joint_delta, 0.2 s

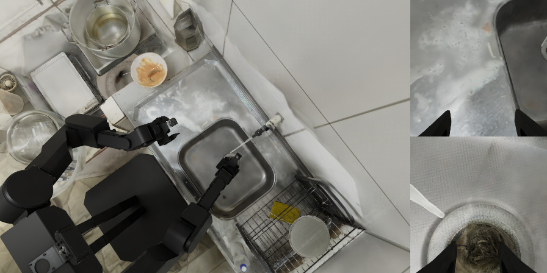R joints -42 1 37 -25 -27 2 32, 597 -106 4, 49 15 -86, 29 -96 -1, 38. L joints 26 -29 -42 110 26 37 -73, 464 165 257, 64 -10 -76, -17 -99 0, 57. Camera 489 -26 1287, 6 8 -99, 81 -58 0

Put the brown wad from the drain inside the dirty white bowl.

R496499500514500500496495 L500500500500500500500501
